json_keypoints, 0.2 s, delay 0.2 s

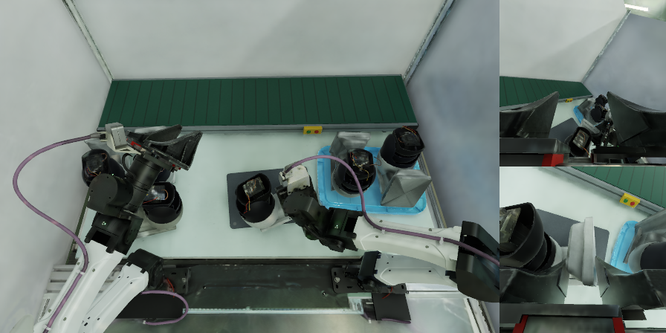R 218 -93 139, 87 24 -43, 34 -93 17, 43. L 238 166 400, 81 -47 35, -58 -63 52, 87. Camera -175 8 951, 51 2 -86, 1 -100 -2
{"right": {"points": [113.6, -121.7, 191.0, 207.1, -63.3, 134.1, 228.7, -121.7, 144.6]}, "left": {"points": [140.4, 222.4, 358.9, 207.1, 132.8, 427.9, 269.0, 199.8, 372.8]}}

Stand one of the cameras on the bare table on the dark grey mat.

{"right": {"points": [115.8, -119.1, 193.8, 222.0, -84.3, 149.1, 227.3, -103.5, 151.1]}, "left": {"points": [140.6, 222.6, 358.7, 207.3, 132.9, 427.7, 269.2, 199.9, 372.6]}}
